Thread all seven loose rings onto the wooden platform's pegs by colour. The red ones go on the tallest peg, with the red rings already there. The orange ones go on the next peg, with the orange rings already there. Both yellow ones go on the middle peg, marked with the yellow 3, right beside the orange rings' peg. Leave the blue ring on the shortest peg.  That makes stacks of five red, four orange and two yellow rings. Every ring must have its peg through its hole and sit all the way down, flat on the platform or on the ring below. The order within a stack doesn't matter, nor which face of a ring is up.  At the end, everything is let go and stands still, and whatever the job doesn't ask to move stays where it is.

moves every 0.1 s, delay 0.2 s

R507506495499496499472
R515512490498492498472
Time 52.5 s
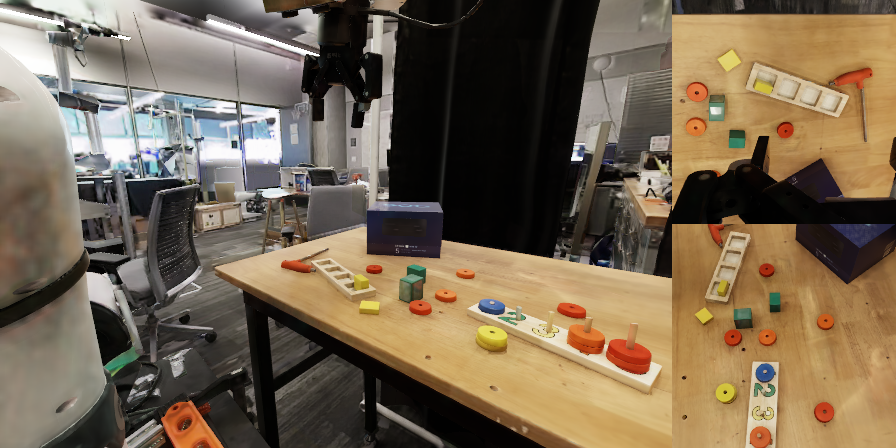C511 R500488381490598519428480567081e425417279

R525520483497489497475
R533526479497488497485
R534527478498489497494
R535528478498490497500
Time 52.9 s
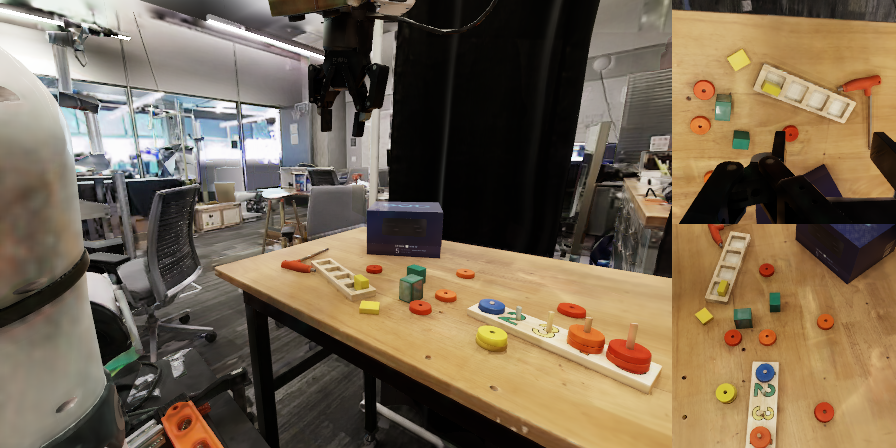C511 R505494377490598516422483560053e427416281

R535528478498490497500
R535529477498490497500
R528523482498492497500
R529523482498492497500
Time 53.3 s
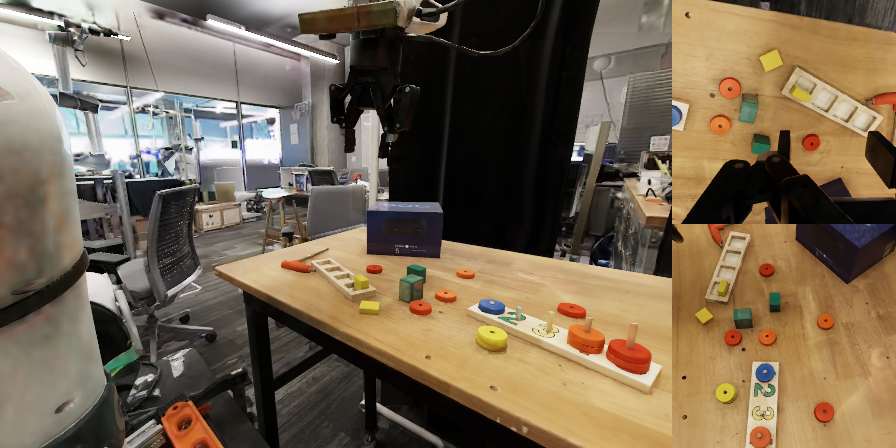C511 R514501371491599513417485554053e430415283

R530524481498492497500
R533527478498491497500
R528523481499492498500
R529525481499492497500
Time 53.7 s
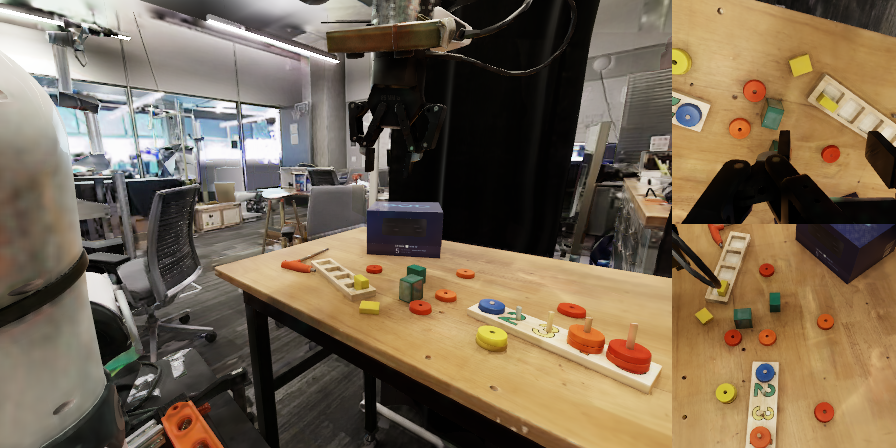C511 R522509365492599511413488547053e435415286

R530526481498492497500
R533529479498491497500
R527524482498492497500
R528526482498492497500
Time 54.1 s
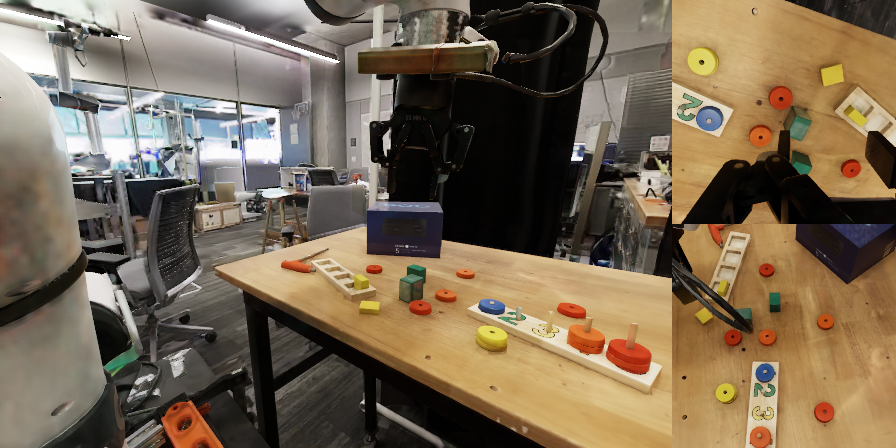C511 R529516361493599509410489542053e439414289

R529528481498491497500
R531531479498491497500
R527526482498492498500
R527529482498492497500
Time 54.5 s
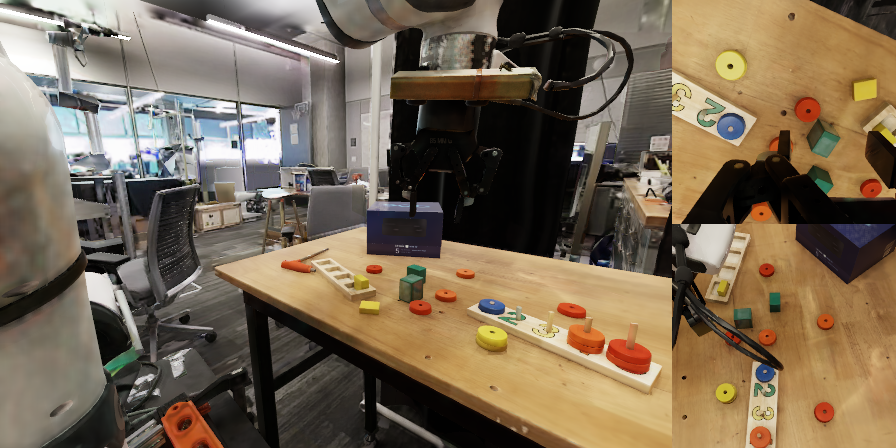C511 R537525355494600507406492534053e445414293

R528530483497491497500
R530533482497491497500
R525528485498492497500
R523527487498492497500
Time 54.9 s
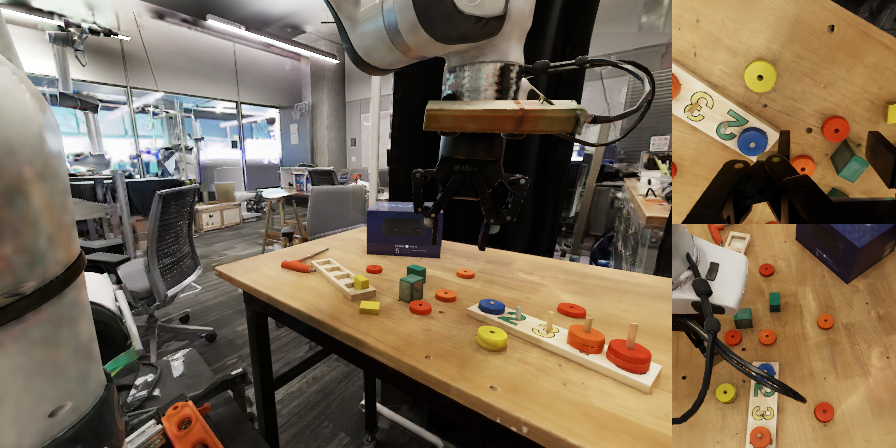C511 R543533351495600505404494528053e450414297

R520524489498492498500
R518522491498493498500
R517520492499494498500
R516516494499494498500
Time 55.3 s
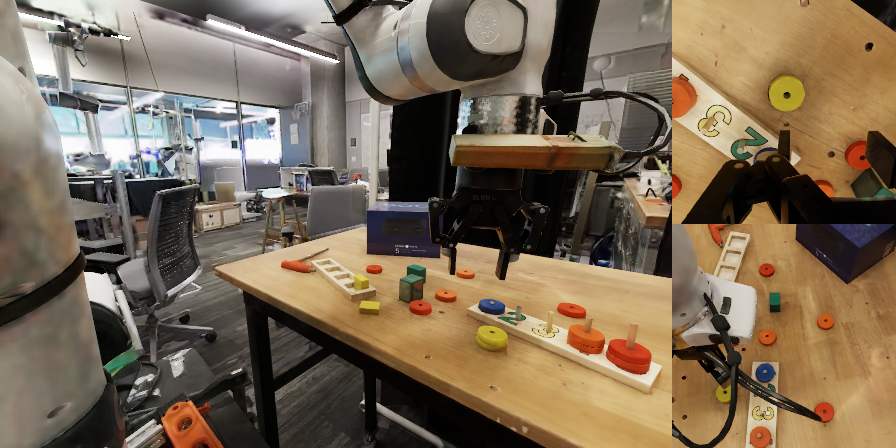C511 R548543347497600502402496521053e456416302

R513510496500496498500
R511508498500496498500
R510506499500495498500
R509507499500495498500
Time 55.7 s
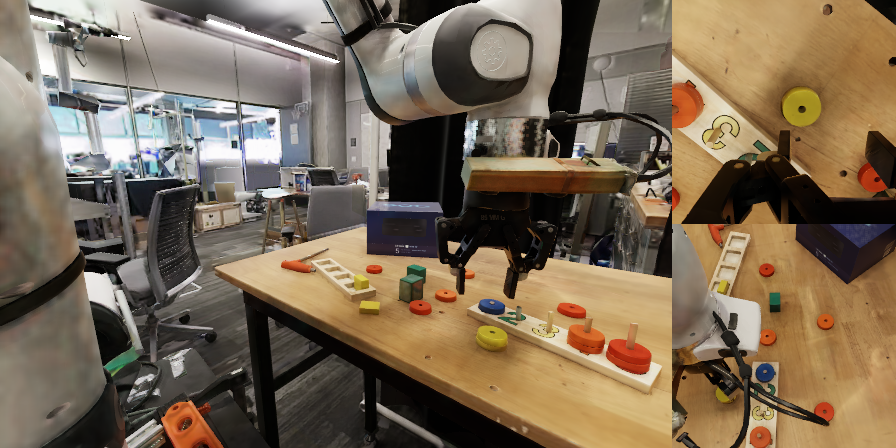C511 R549547346498600501401497517053e459416304

R509508498499495498500
R508509498499494498500
R507508498499494498500
R506505498499496498500
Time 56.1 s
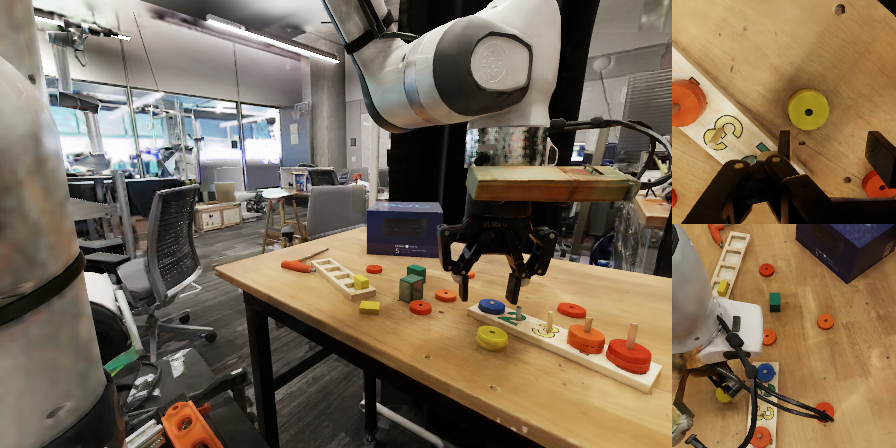C511 R550549345499600500401499513053e461417306

R506502499500497499500
R505500499
R505499499
R505499499
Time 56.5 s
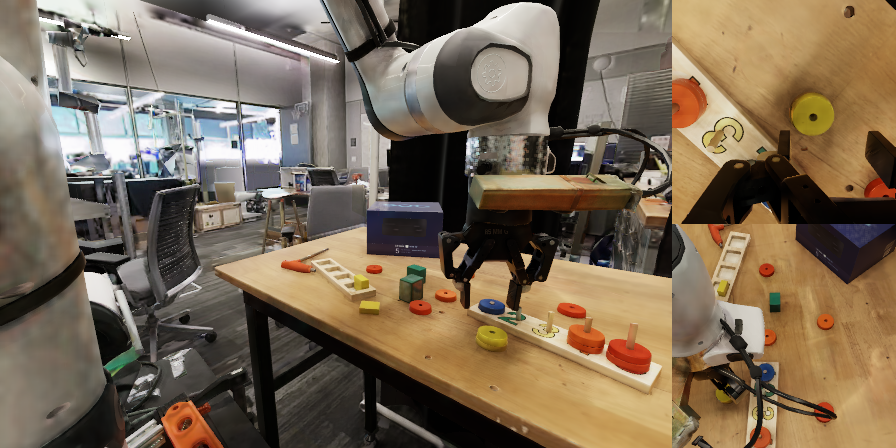C511 R551551345499600500400499510053e462417307

R505499499
R504499499
R503499500
R502500500
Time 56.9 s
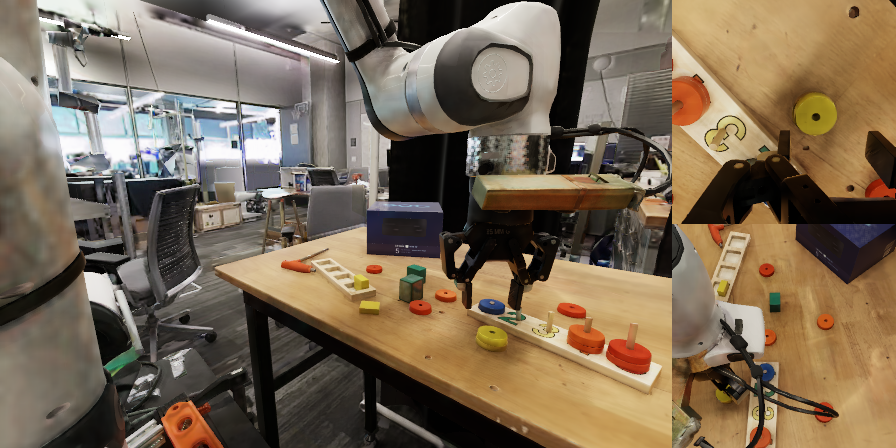C511 R552550345500600500400500509053e462417307

hold
hold
hold
hold
hold
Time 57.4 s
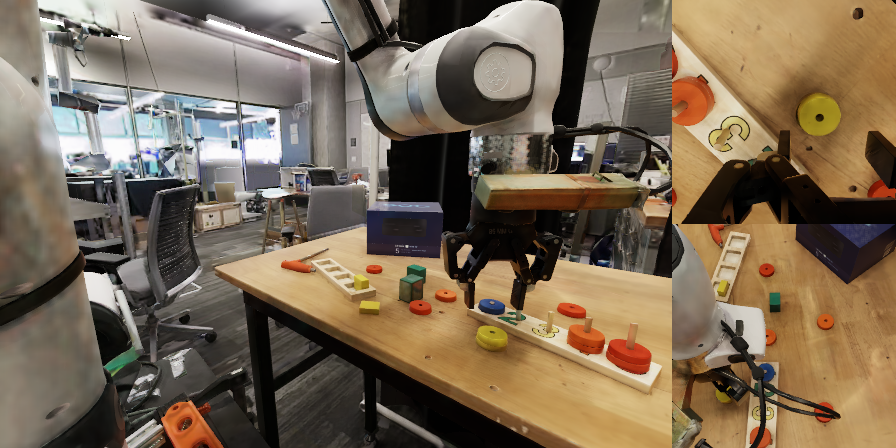C511 R552550345500600500400500509053e462418307

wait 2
R499507500
R499513498
R499517498
R499515498
R498514498
R498512498
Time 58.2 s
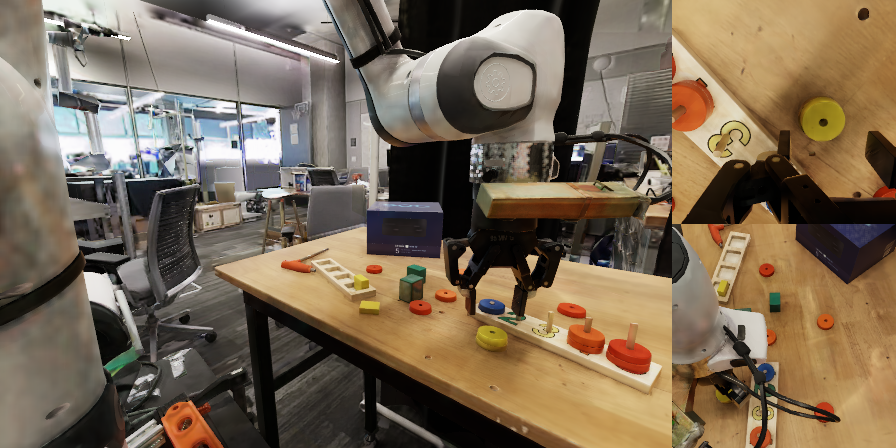C511 R553554344499600500400500509053e464418309

R497511499
R497510499
R496510499
R496511499
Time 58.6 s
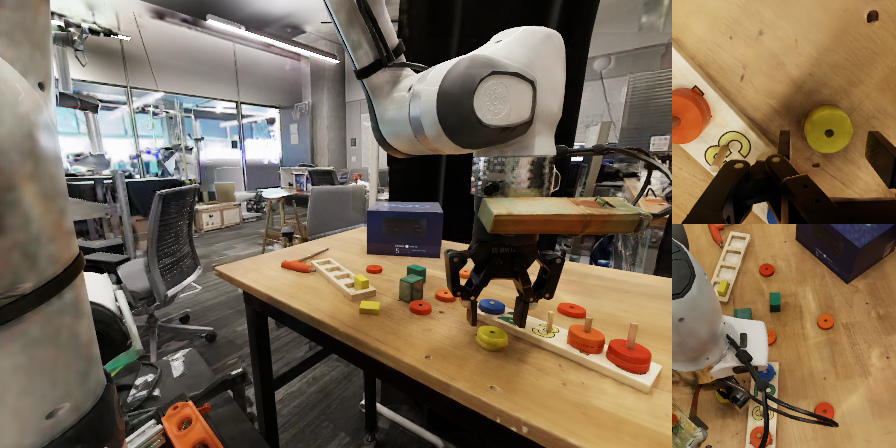C511 R553557344499600499400500509053e466419310

R496509500
R495506500
R495504500
R495502501
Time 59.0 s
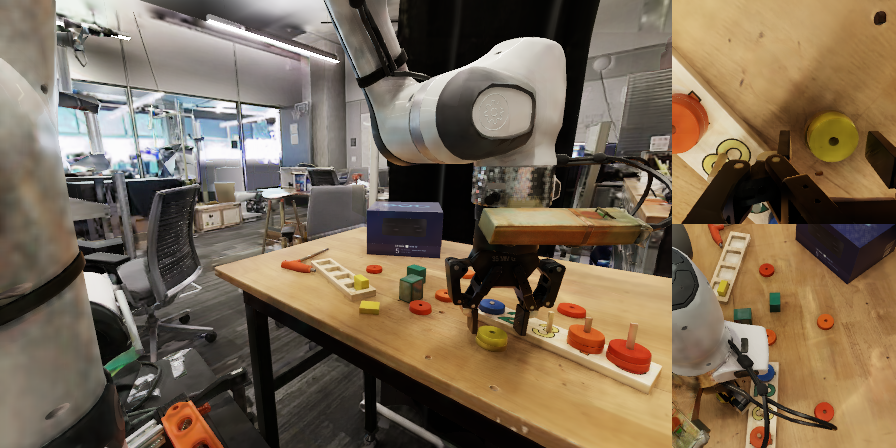C511 R553559344499600499400499509053e467420311

R495501501
R495501501
R495500501
R496500500
R497499500
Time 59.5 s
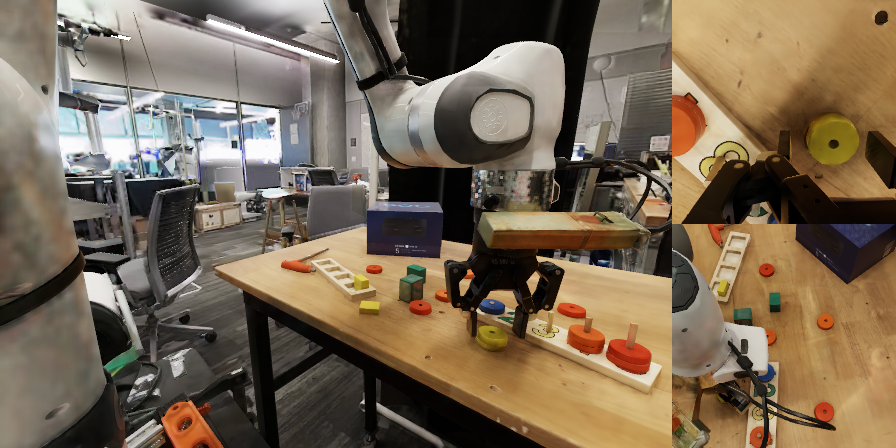C511 R553560344499600500400500509053e468420312

R498498500
R499497500
R499497500
R499497500
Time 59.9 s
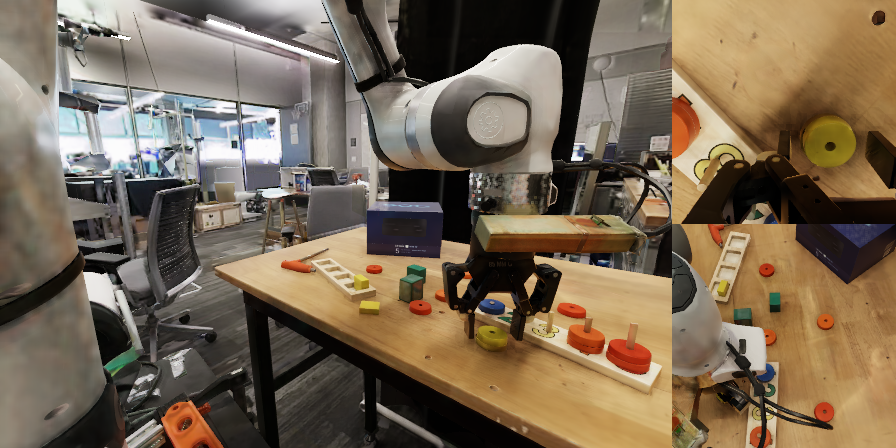C511 R552560344500600500400500509053e467420312

R499497500
R499498500
hold
hold
hold
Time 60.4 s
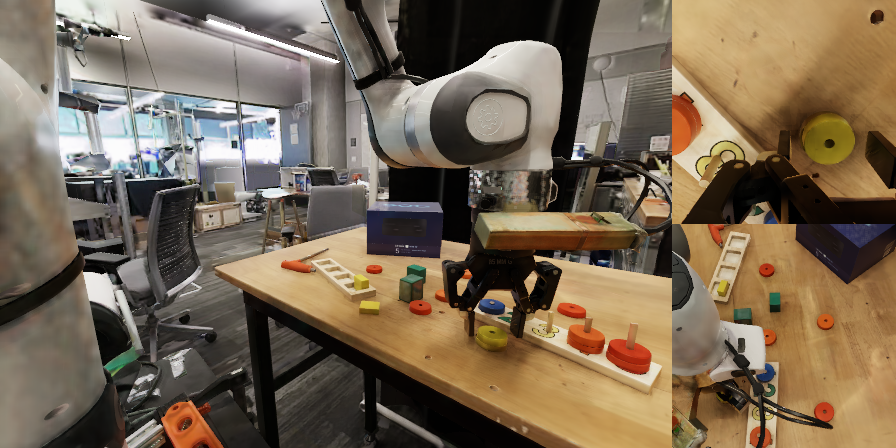C511 R552560344500600500400500509053e467420311

hold
R500500500499500500460
R500500500499500500460
R500500500499500500460
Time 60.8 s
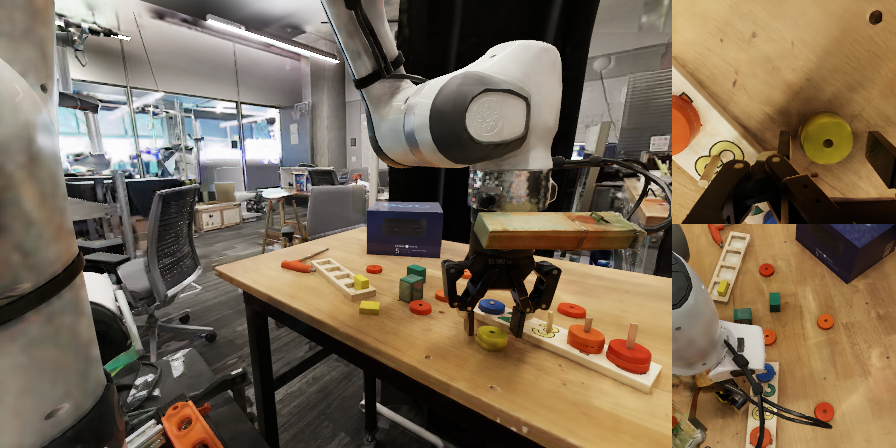C511 R552560344500600500400500509051e467420311

R500500500499500500460
R500500500499500500465
R500500500499500500465
R500500500499500500465
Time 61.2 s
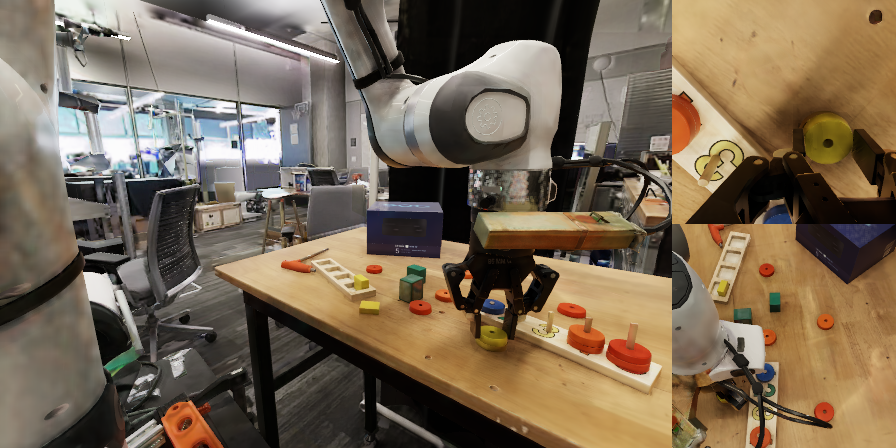C511 R552560344500600500400500509035e467420311

hold
hold
hold
hold
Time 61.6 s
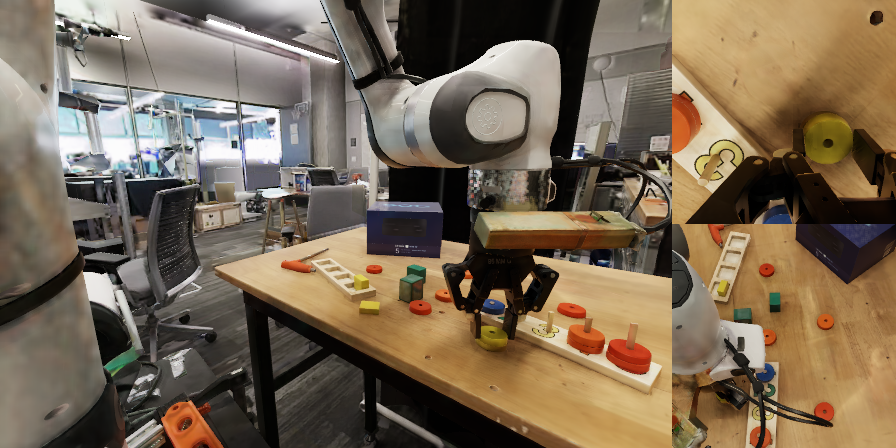C511 R552560344500600500400500508035e467420311

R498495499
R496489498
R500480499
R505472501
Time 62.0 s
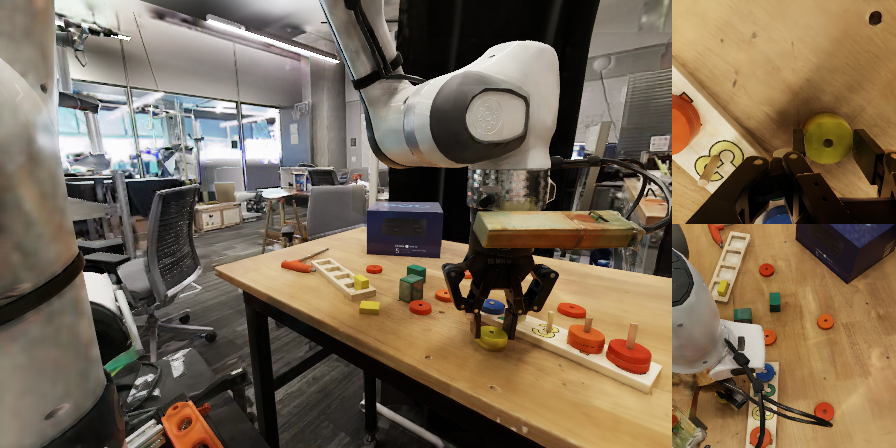C511 R552559344500600499400500509035e466419310

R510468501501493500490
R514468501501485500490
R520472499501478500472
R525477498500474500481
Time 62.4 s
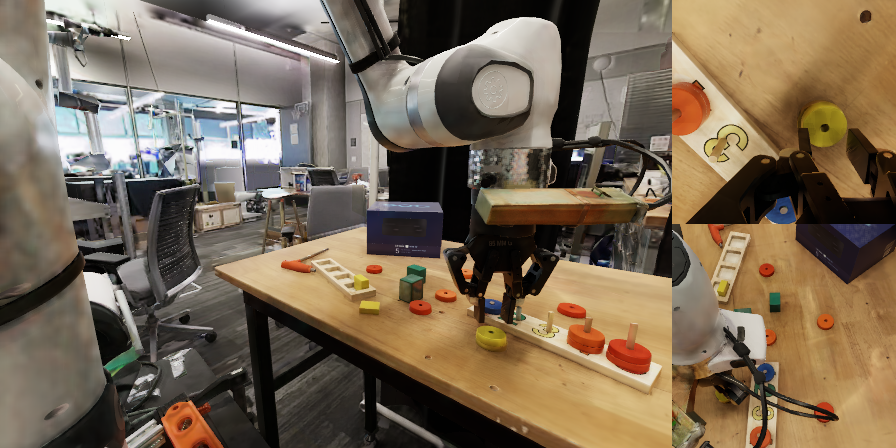C511 R553552345500600499400500504018e464418308

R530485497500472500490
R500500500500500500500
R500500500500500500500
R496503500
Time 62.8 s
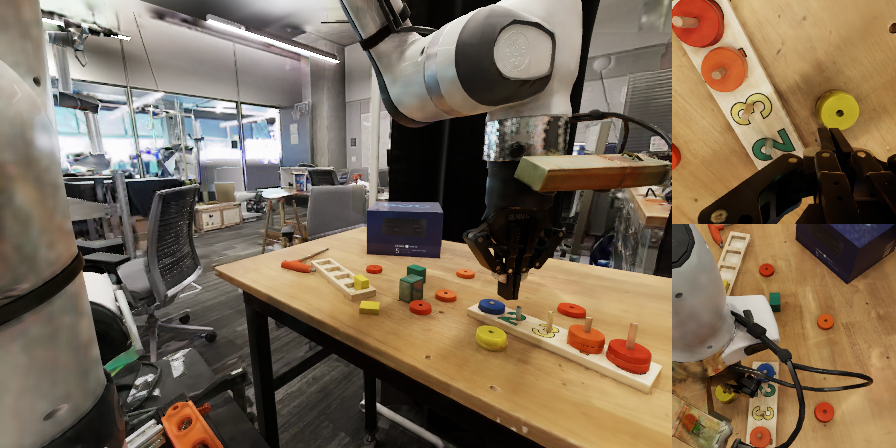C511 R557545345501600500401501485000e462418307

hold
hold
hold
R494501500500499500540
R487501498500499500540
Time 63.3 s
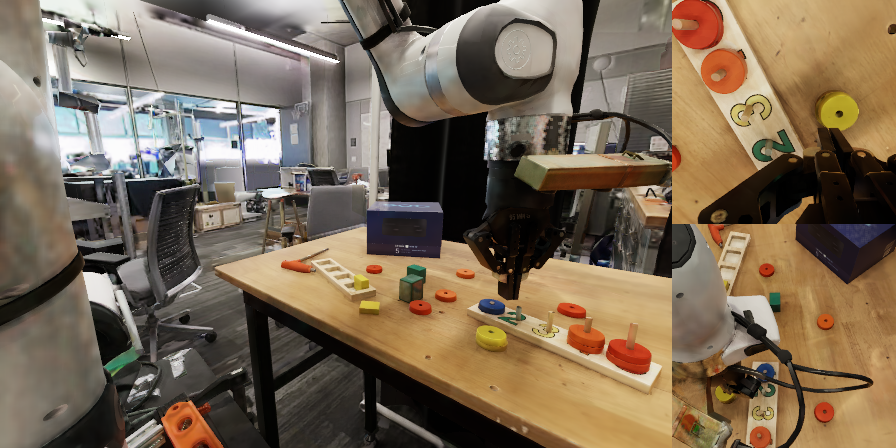C511 R557546345500600500401500486000e462417307

R487501498501500500540
R488504498501500500540
R490506499501500499533
R492509499501500499524
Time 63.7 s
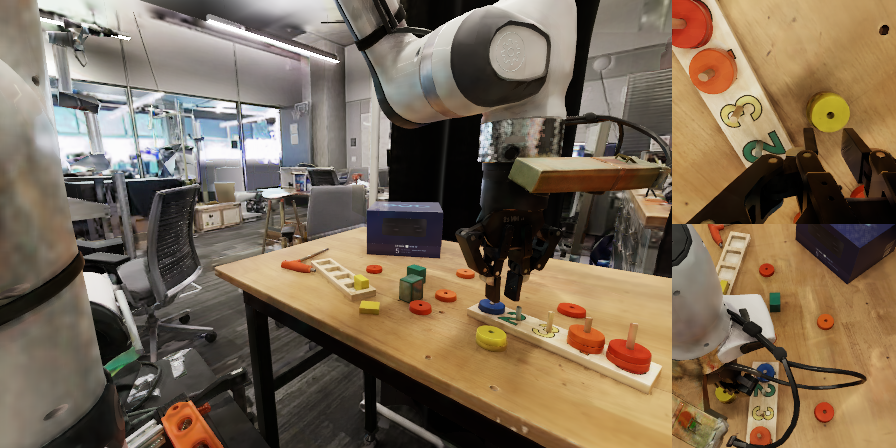C511 R554546344499600499401499485029e462417306

R495507500501500498515
R498507501501501498507
R500508502
R501509502
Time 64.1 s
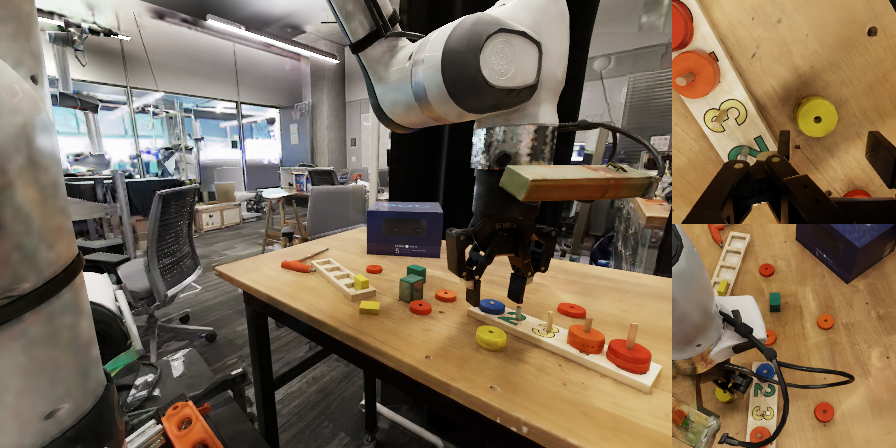C511 R551549344499600499401499485053e461417306

R502511502
R502511502
R503509503
R504508503
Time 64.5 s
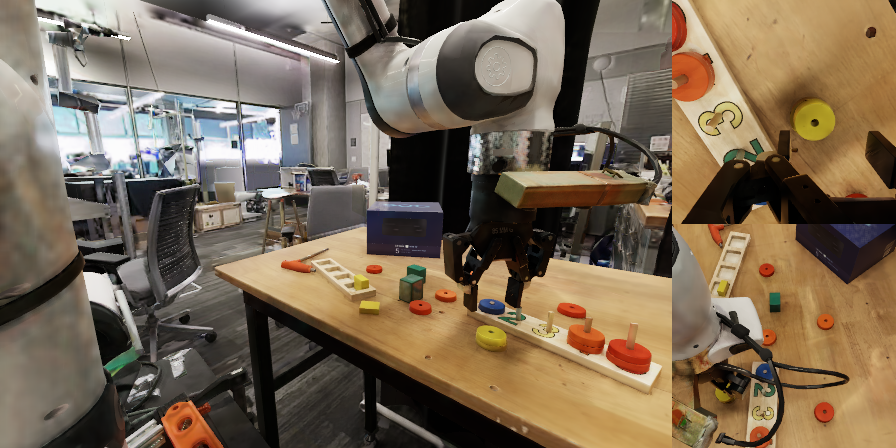C511 R551550343499600499401499485053e461417306

R505507503
R505506504
R505506504
R504506503
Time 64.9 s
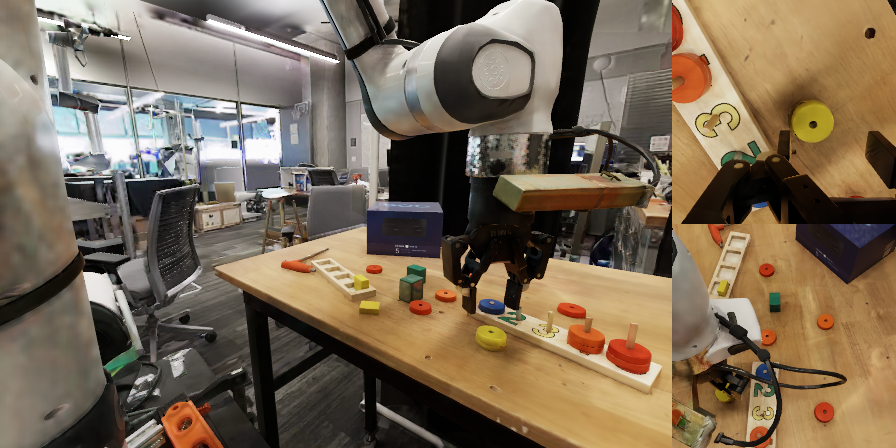C511 R551550343500600499401500485053e461417306

R502505503
R501502502
hold
R501498501
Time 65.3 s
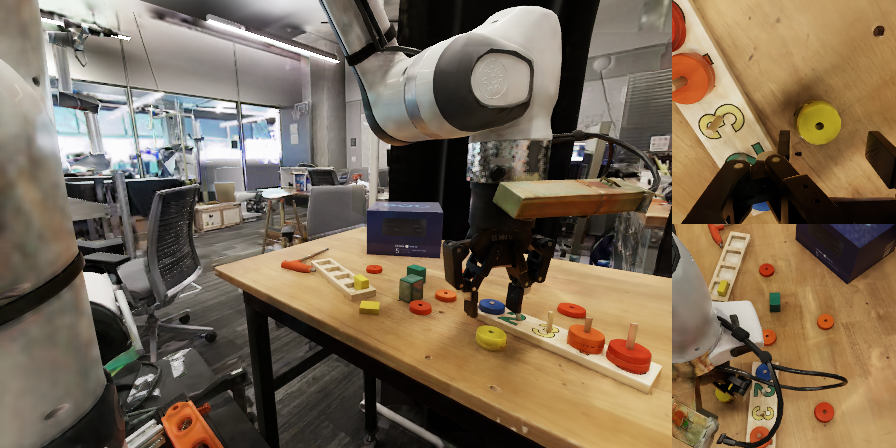C511 R551552344500600500401500486053e462417307

R501498501
R501498500
R501498500
R501498500
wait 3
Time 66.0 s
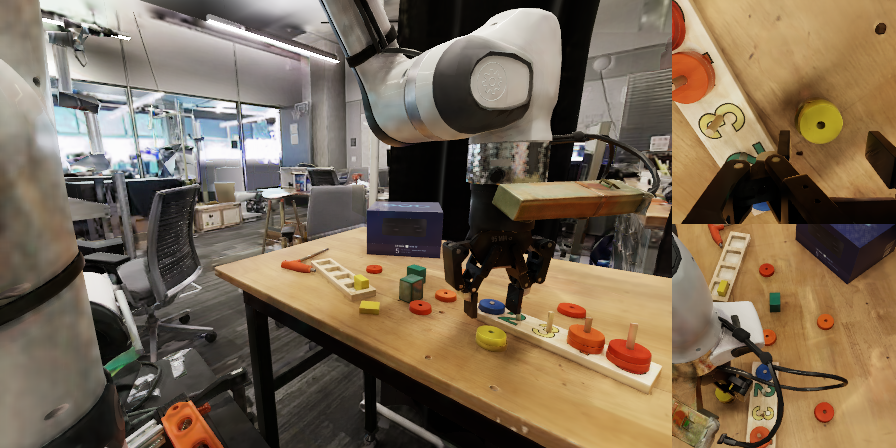C511 R552552344501600500401501486053e462418307

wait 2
R499506499
R499511499
R499513499
R499516499
R500516499
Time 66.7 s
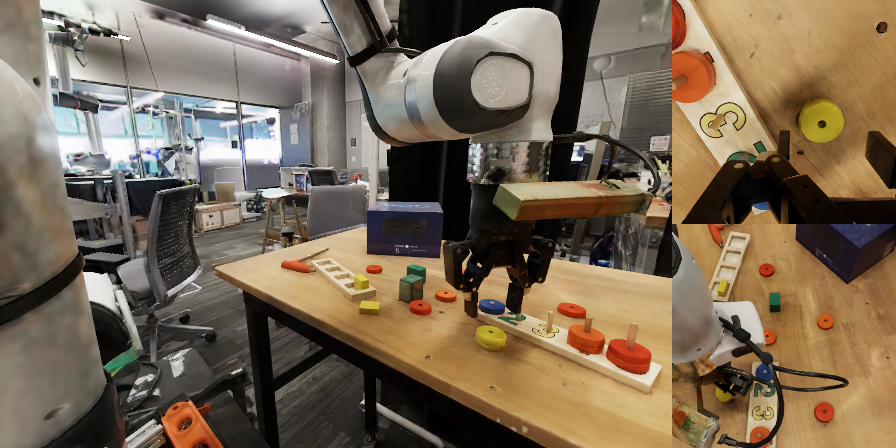C511 R552553344500600500401500486053e463418308

R500516499
R500515499
R500515499
R499515499
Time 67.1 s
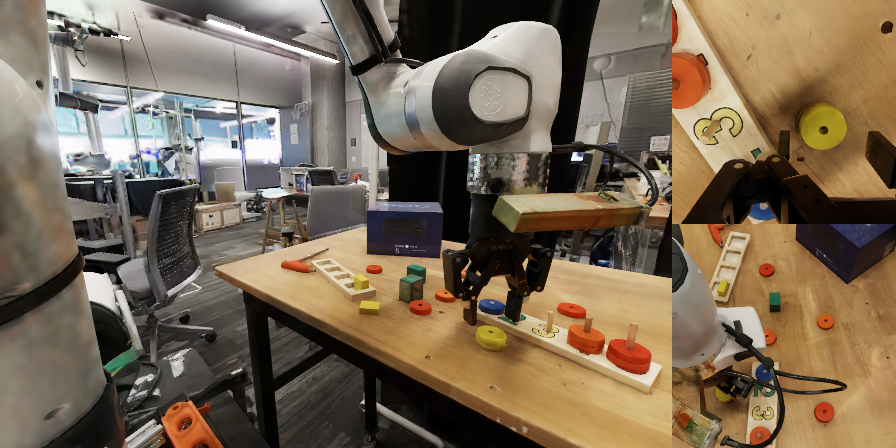C511 R552556344500600500401500486053e465419309

R499513498
R499511498
R499508498
R499506498
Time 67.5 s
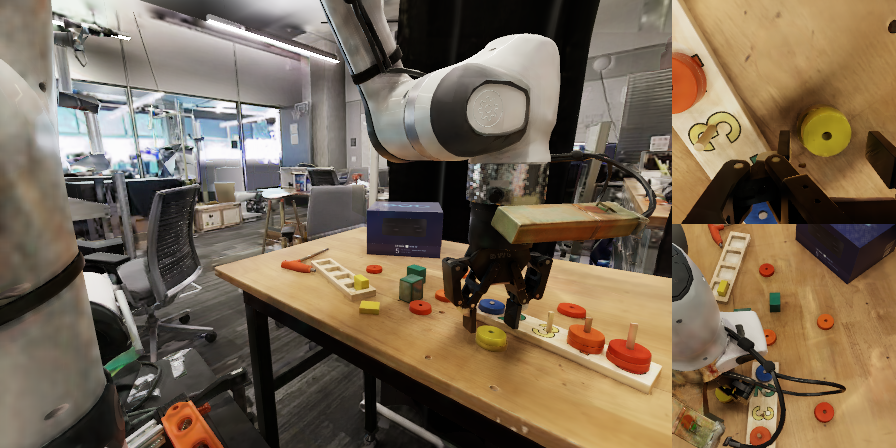C511 R552559344500600500401500486053e466419310

R499505498
R499505498
R499504498
R499503499
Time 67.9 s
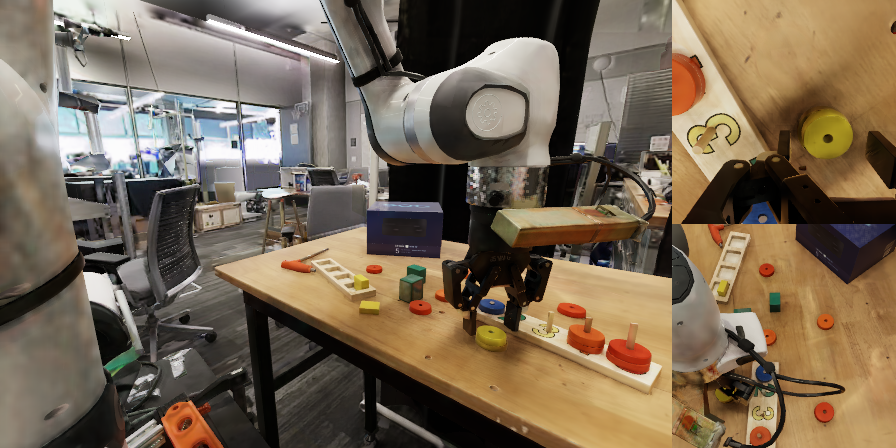C511 R552559344500600500401500486053e466419311

R500502499
hold
hold
hold
